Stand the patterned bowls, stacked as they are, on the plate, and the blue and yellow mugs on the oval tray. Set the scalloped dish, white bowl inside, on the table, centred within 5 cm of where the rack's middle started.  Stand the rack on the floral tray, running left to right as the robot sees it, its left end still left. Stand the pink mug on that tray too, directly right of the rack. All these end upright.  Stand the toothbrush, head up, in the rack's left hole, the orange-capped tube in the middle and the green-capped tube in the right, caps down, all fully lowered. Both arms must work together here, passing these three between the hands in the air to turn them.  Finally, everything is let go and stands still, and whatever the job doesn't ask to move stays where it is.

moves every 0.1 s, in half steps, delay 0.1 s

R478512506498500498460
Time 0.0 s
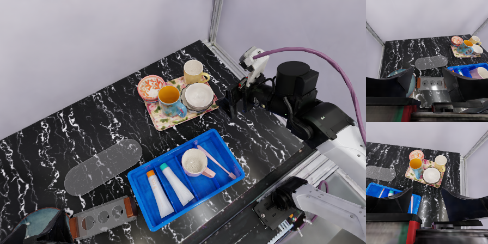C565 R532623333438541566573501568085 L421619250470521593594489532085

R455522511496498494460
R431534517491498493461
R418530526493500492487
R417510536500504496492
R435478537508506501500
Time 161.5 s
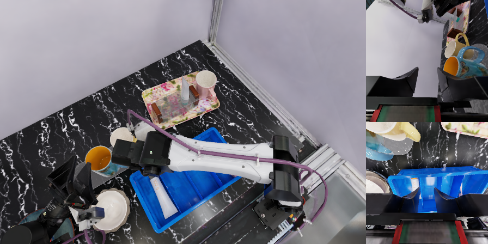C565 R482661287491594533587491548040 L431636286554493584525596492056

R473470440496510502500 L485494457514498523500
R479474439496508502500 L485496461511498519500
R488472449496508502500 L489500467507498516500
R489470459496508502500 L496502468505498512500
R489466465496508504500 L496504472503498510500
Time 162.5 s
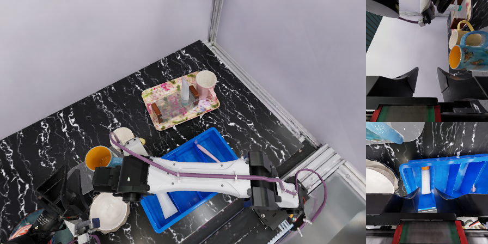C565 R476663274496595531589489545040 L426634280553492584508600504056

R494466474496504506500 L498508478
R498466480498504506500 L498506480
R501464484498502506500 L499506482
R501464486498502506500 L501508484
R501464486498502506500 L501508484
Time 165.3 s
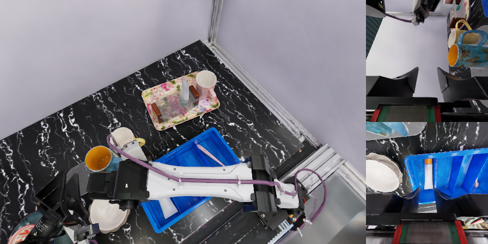C565 R475659269494596528589492544040 L426635277552493585506600505056

R498572500493498481500
R500574500495498480500
R500566500497498486500
R498560500497500490500
R502558500500500494500
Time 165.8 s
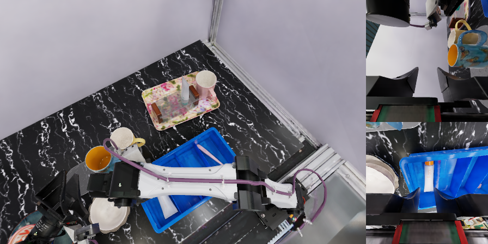C565 R475667269501597525589488545040 L426635277552493585506600504056

R506562500499500492500
R508556499499500492500
R500536500
R498528500
R506524504
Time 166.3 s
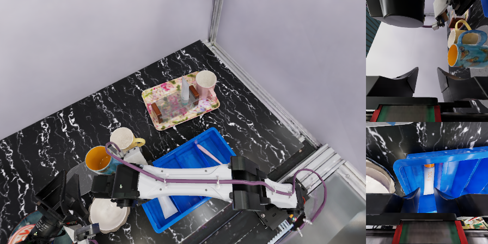C565 R475673269503597524588486545040 L426635277552493585506600504056

R513524507
R517522509
R517514511
R515504513
R513498511
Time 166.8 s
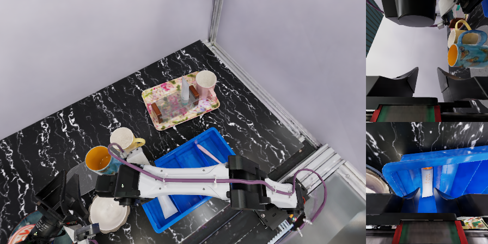C565 R478676270506597524588484544040 L426635277552493585506600504056

R507496508
R502498504
R502502504
R504504504
R504504504
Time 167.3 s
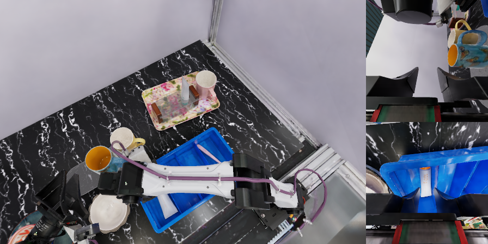C565 R478675271504597524588485544040 L426635277552493585506600504056

R504502502
hold
hold
hold
R502504502
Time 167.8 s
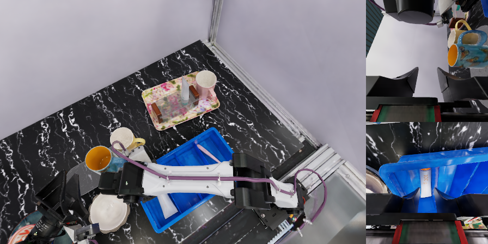C565 R478676271504597524588485545040 L426635277552493585506600504056

R504510504
R504518504
R504522504
R504526504
R504526504
R504528504
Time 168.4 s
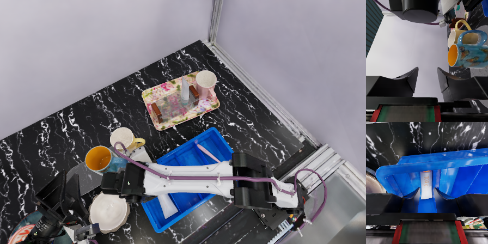C565 R478679271502597524588487545040 L426635277552493585506600504056

R504528504
R504530504502500496493
R504530504502500496493
R502530504502500496495
R500530502
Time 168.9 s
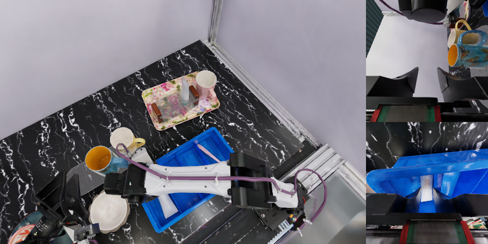C565 R479682271502597524588487545034 L426635277552493585506600504056

R500534502
R502536502
R504534502
R504532502502500494500
R502528502502500494500
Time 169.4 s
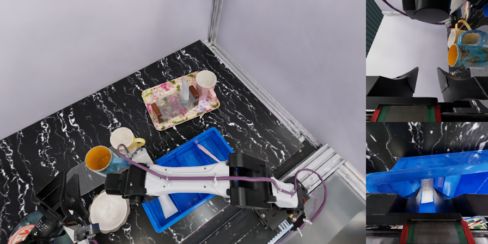C565 R478683271502597524588487545034 L426635277552493585506600504056

R504528502502500494500
R504528502502500494500
R504528502502500494500
R504526502502500494500
R504526502502500494500
R504522502
R504520502
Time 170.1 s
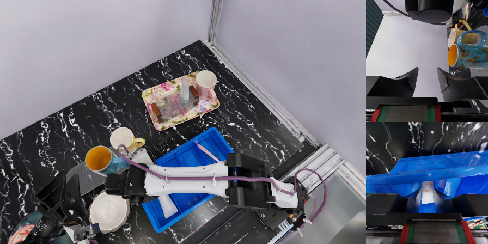C565 R478684271502597524588487545034 L426635277552493585506600504056

R504514500
R504508500
R504508500
R504508500
R504508500500500496466
R504508500500500496466
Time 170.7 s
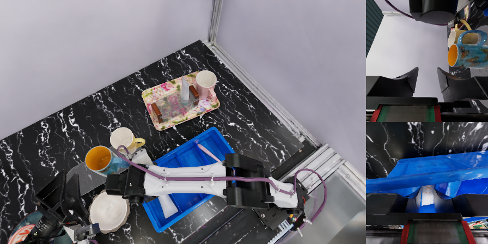C565 R478685271503597524588486546032 L426635277552493585506600504056

R502508498500502498471
R502508498500502498471
R502508498500502498471
R502486494
R499466490
R497436486
R495406482
R493378481500502506490
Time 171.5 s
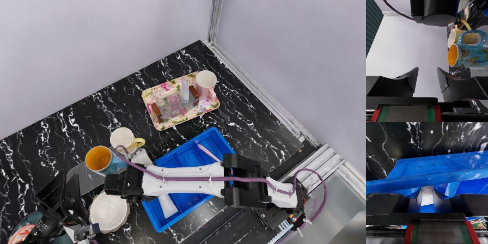C565 R478684271505597524588484545030 L426635277552493585506600504056

R496364476501500510490
R502376474501500514490
R508382475499500518490
R509402481499502518490
R503406486500502520490
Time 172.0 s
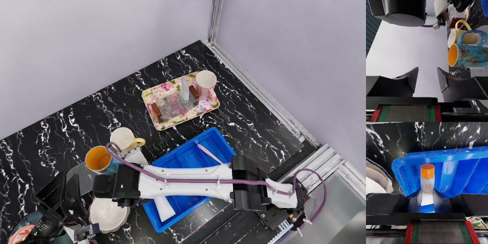C565 R477672269503597524588485546030 L426635277552493585506600504056

R501418488499502518490
R503432488501502514490
R503438488501502512490
R501438488501502514490
R499442490499500514490
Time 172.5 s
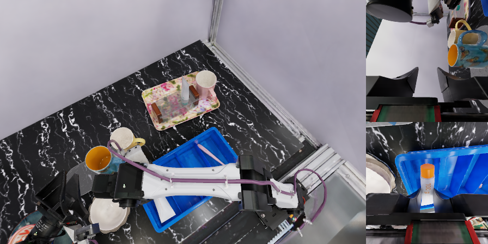C565 R477668268501597524588488545030 L426635277552493585506600504056

R496448494501500514490
R496466498501500510490
R496490500
R496508500
R496512500
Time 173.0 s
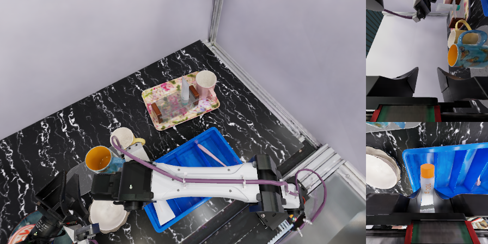C565 R477660267494597525589494545030 L426635277552493585506600504056

R496512500
R496512500
R498512500
R498512502
R500512502
R500510502
R500510502
R500510502
R500508502
R500504502
hold
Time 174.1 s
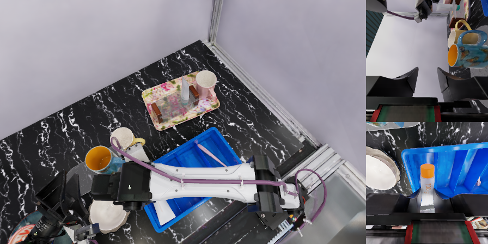C565 R477661267496597525589493545030 L426635277552493585506600504056

hold
R508494505494498504490 L531500508500508500500
R519486513489496511490 L559500516500518500500
R521482512489496511490 L563500515500518500500
R523452512482494523490 L579500516500522500500
R517430515478492534490 L583498514500524500500
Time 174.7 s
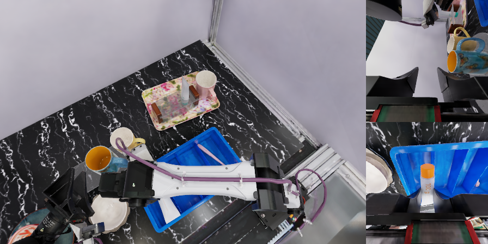C565 R481665268498597523588491546030 L432635278558493581506600504056

R527430512473490536490 L593498515500526500500
R519438507476490532490 L581498512500522500500
R514446505476488532490 L581498508500522500500
R514452503474486532490 L583498504500522500500
R524454502472484532490 L594498503500526500500
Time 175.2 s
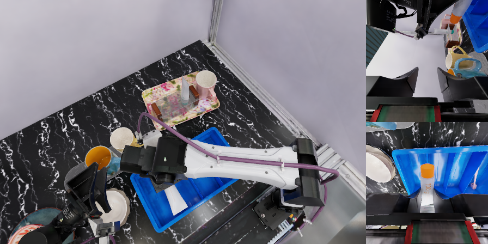C565 R487657273483598512587509548030 L447635281569493572507600503056

R518452501476486530490 L582498502500522500500
R514444503476486534490 L582498498500522500500
R514444501475484536490 L582498494500522500500
R524448502471484536490 L594498491500526500500
R518452499476486532490 L582498492500522500500
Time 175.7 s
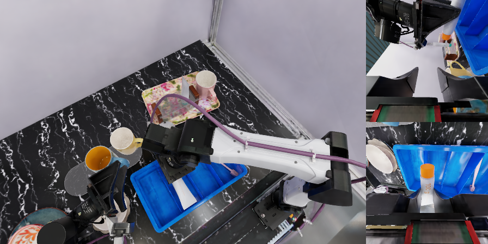C565 R493652276472596500583525550030 L462635281579493561507600502056

R518446501476484534490 L579498488500522500500
R516444499475482536490 L581498484500522500500
R524444498471480538490 L593498479500526500500
R520450497476484534490 L577498482500522500500
R526442498473482538490 L571498481500520500500
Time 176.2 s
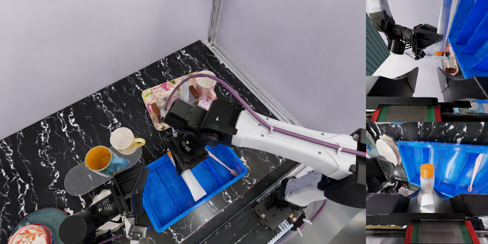C565 R499647281461591487578540548030 L478635279587494549507600501056

R530436498469478542490 L565498481500518500500
R525442492471480540490 L553498484500514498500
R525446492475482536490 L550496502500510498500
R520452478478480530490 L540496519
R516454471478480528490 L534494531
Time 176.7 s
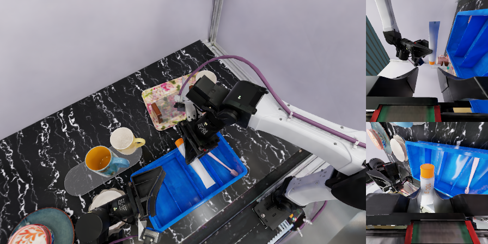C565 R504641286448582476569556546030 L488636276592494539507600499056

R512460473482484523490 L524488532
R508464477485490519490 L521488533
R504468474487490517490 L516490531
R502470474487492515490 L518492531
R502470476489494515490 L518492529
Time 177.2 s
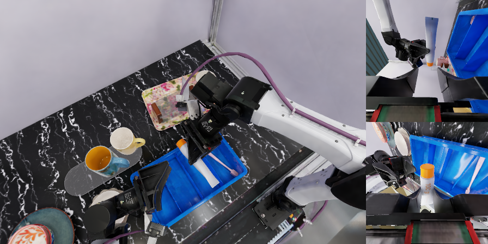C565 R506639286446579470563562547030 L492636280592493539508600499056

R502470478489494515490 L518492527
R502474480491496513490 L518492527
R501480484491496511490 L518490527
R497490488492498507490 L514490521
R498496494494498502490 L509490517
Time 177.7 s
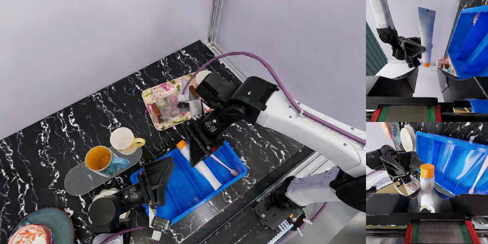C565 R506636283442574467559567546030 L495636283592493539508600498056

L507492514
L507490512
R498502502 L507490512
R498504504 L507490512
R498504504 L507490510
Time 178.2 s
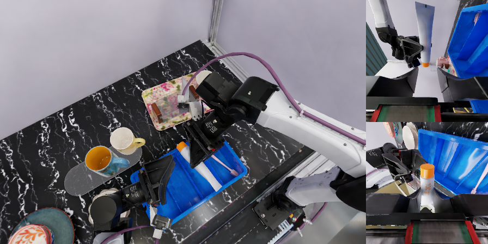C565 R506635282441573464558568545030 L495635284592493539508600498056

R498504504 L504496506
R498502504
R498502504
R498502502
hold
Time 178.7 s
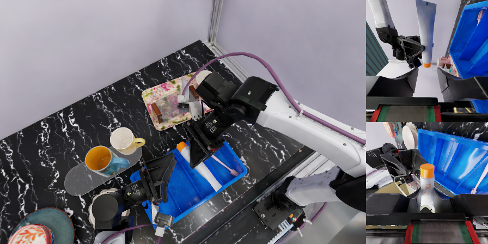C565 R506635282442573464558568545030 L496635285591493540508600500056

hold
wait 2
L517498511500502502500
L530496520
L530496520
L526500520498502502500
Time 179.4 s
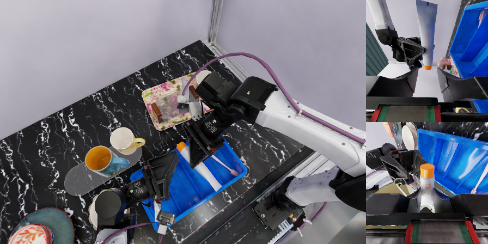C565 R506636282442573464558568545030 L499634286592493539507600500056

L519504519
L518502521
L517502517
L517502513498500502500
L511502509
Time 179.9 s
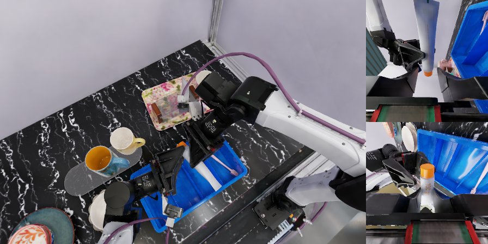C565 R506636282442573465558568545030 L503634290592494538506600500056

L509500511
L509500511
L513500511
L509500509
L504500506
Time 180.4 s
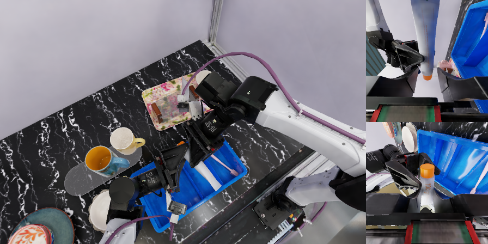C565 R506636283442573465558568545030 L505634291593495538505600499056

hold
hold
L500498500502500500460
L500498500502500500460
L500498500502500500460
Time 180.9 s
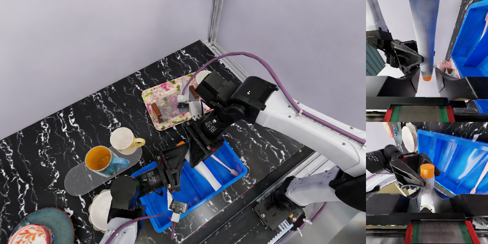C565 R506635283442573465558568545030 L506634292592496538505600499037

L500496500500500500473
L500496500500500500473
L500496500500500500473
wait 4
R500502500500500500519
R500502500500500500519
R500502500500500500518
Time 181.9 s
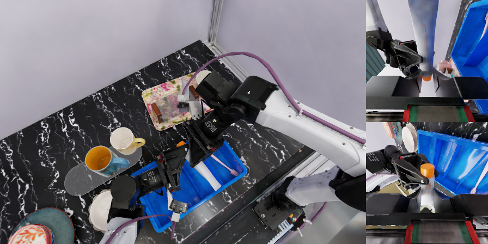C565 R506635283442573465558568545038 L506635292592496538505600498028

L498494498
L498492498
L500492498
L500492498
R509484513 L500492498
R520468525 L500492498
R531448538504498500500 L500492498
R541436543504498500500 L500492498
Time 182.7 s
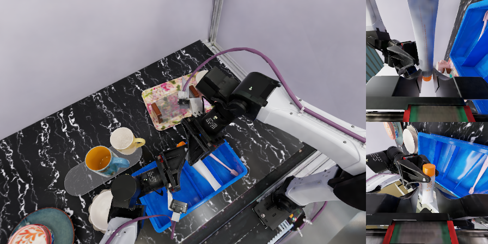C565 R507633286441573467558568545048 L506635292592496538505600497028

R542444529 L500492498
R536456519512492497500 L500496504496500496490
R527464510524490498500 L501498508487502493490
R519466513536490501500 L499502516473502486490
R515466519544492503500 L500506524462502481490
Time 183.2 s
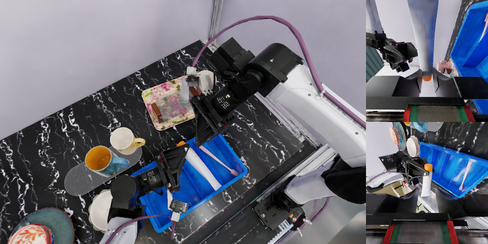C565 R511622295438574474556564552048 L506634292592495538507600496028

R513462519550492504500 L500514530454504477490
R510454521557492506500 L500526532446504476490
R506450528561492507500 L499534534442504474490
R505450534561492509500 L496534532440502474490
R503452540561494509500 L493530535442502474490
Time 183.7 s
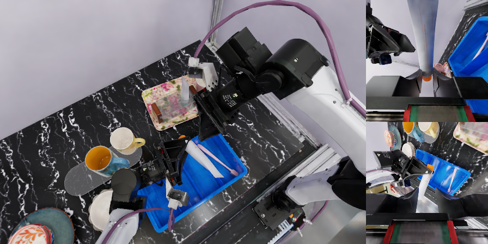C565 R512616298437578491552549570048 L507633297592492537519594473028

R501452542561494511500 L491530535442502474490
R499448542563494511500 L489530537442502474490
R499444542565494513500 L487532537440500474490
R499442542565496513500 L485532537440500474490
R497444542563496513500 L485530537440500474490
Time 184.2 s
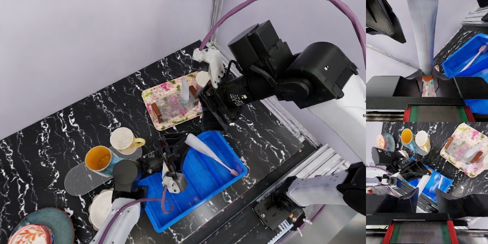C565 R513610304433574512546528584048 L508634302592489538531579446028

R497456538553498510500 L485532539438500473490
R497470534543498507500 L483534539438498473490
R496486526530500504500 L483536539438498475490
R498492520520500500500 L483536537442498476490
R497496512514502501500 L482532533450496482490
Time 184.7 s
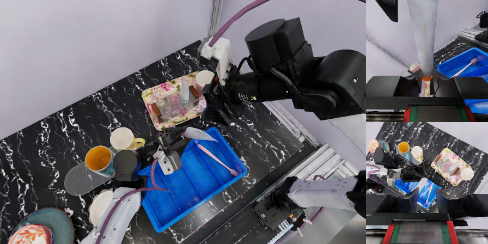C565 R513603308429565527542509590048 L508635307591487539539554426028

R497494508510502501500 L482536531453496484490
R497494508510502503500 L482538529455496483490
R498494506508502503500 L482538531455496483490
R498494504506502502500 L480540532457496485490
R500494502 L480538530459496487490
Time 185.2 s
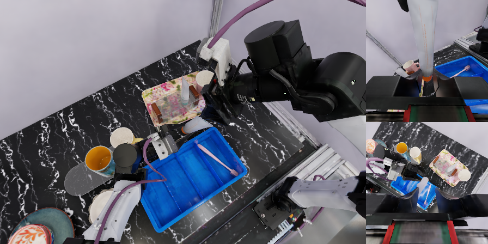C565 R512603309429564530542505590048 L508636311591486540542534416028

L482534525467494490490
L482532521475494494490
L483532517482494497490
L483532517486494499490
L483530517486494499490
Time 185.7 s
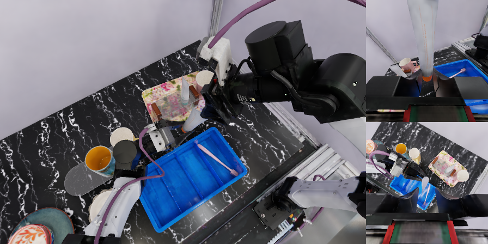C565 R512603309429563531543504590048 L508637312590486541543524413028

L483530517488494499490
L483528515488494499490
L489520509492496501490
L494508504
hold
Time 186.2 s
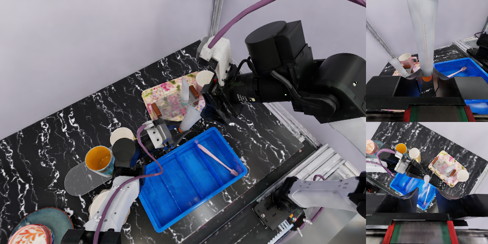C565 R512603309429563531543504590048 L505641314589489544546517413028

L504494498
L504494498
L504494498
L504494498
L502494498
L502494498
L502494498
L502494498
L502494498
L502496498
L502496498
L502496498
L502496498
L504496498
L502496498
R494518504498498502500 L502496498
R489536511496498504500 L502496498
R481554513496498504500 L502496498
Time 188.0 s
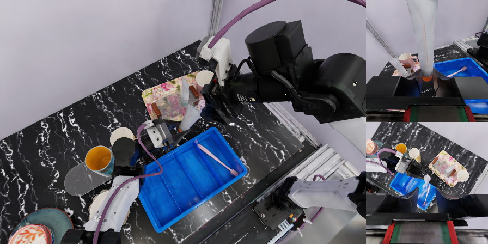C565 R512603309429563531543504590048 L505641315589489544546517413028

R471562516496496506500 L502496498
R461554517498496506500 L502496498
R461544515501496508500 L502496498
R465530513503498508500 L502496498
R469530512503500508500
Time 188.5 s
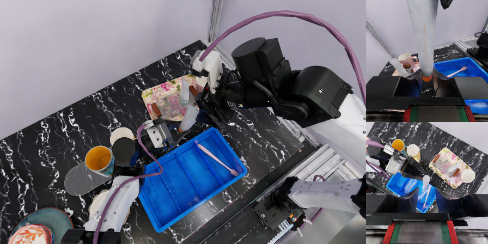C565 R510613311429564529542506590048 L505641314589489544545518413028

R471528508500500506500
R472528504
R476524504
R478526504
R480528503
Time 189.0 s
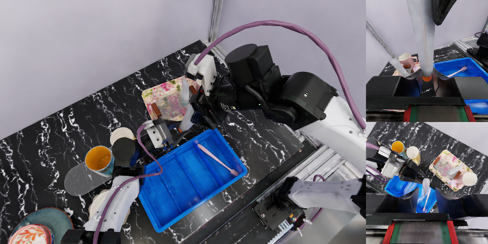C565 R507616312428562529542506591048 L505641314589489544545518413028

R478530504
R480528503
R482524503
R486524503
R488524503
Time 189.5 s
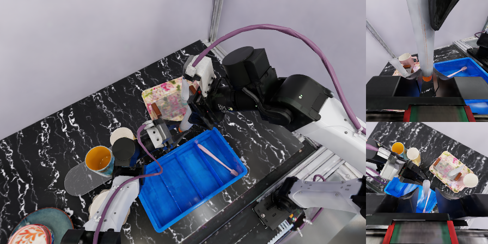C565 R505617313427561529541506591048 L505641314589489544545518413028

R488526501
R490526501498500498460
R490522501498500498460
R492514503498500498464
R496508506500500498487
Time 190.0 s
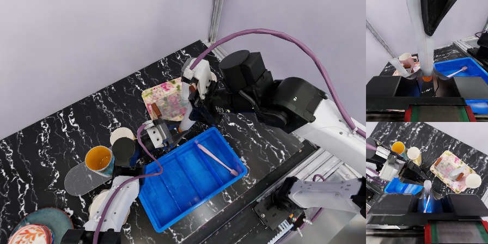C565 R504619312426561528541507591014 L505641315589489544546518413027

R496508506500500498488
R498508506500500498488
R500506504 L500496498
R502506502 L502496498
R502506502 L502494498
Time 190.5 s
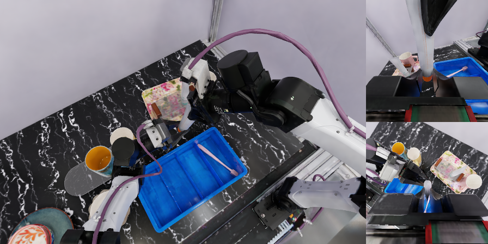C565 R503620313426561528541508591013 L504642315589490545547517413027

R504506502 L502494498
R504504502 L502494498
R504504502 L502494498
R504504502 L502494498
R504504500 L502494498
R502504500 L502494498
R502504500 L502494498
R502504500 L502494498
R502504500 L502494498
R502504500 L502494498
R502504500 L502494498
R502504500 L502494498
R502504500 L502494498
R502504500 L502494498502500500531
R502504500 L502494498502500500531
R502504500 L502494500502500500529
R500484496 L498520504490498499500
R496464494503498512490 L491552513480496500500
R496460494505498514490 L491564517476496500500
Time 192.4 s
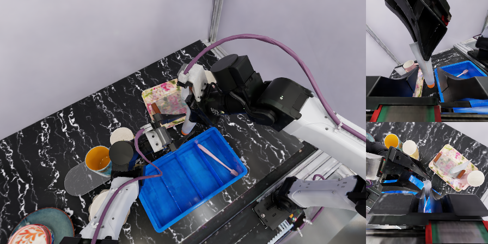C565 R504626314431567528543506590013 L506632313590484541544527415056

R496462494505498512490 L493564515476496502500
R494464494505498512490 L476560506476496502500
R494470496503498510490 L459546493480496502500
R492480501501498508490 L434526477486492501500
R492486503 L413508464490488503500
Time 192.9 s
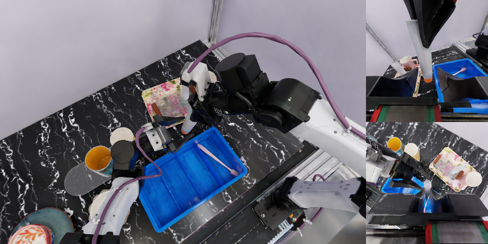C565 R505622313429564529542506591013 L504639313589488543545520413056

R492490503 L425484468498490502500
R489500519500508500490 L444456472504482506500
R486508533498514496490 L464448477505474510500
R481522562495526490490 L470464478499464512500
R476538584493536484490 L465474487497458512500
